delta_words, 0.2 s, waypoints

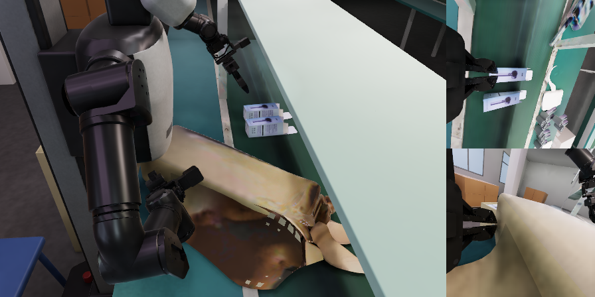R -234 754 880, -31 39 87, 46 86 -22, 3. L 110 694 1421, 56 82 -11, 16 -24 -96, 3. Camera 818, 0 58 81, 100 0 0

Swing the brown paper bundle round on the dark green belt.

R right 13 up 9 away 14 tipaway 2 cw 1 tipright 1 open 1 L right 0 tipaway 0 close 1
